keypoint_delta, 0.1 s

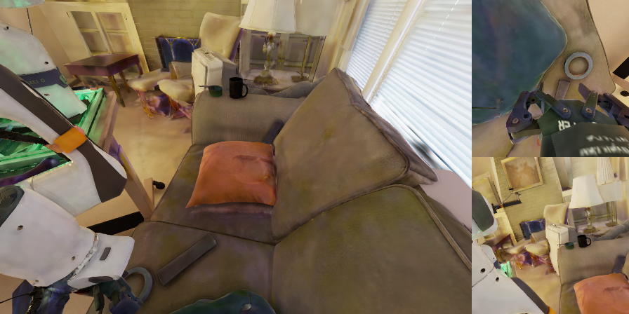R -249 523 87, 13 99 -6, -73 14 67, 88. Camera 685, 1 68 74, 100 -1 0

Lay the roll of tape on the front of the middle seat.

R494489510501505506492498512
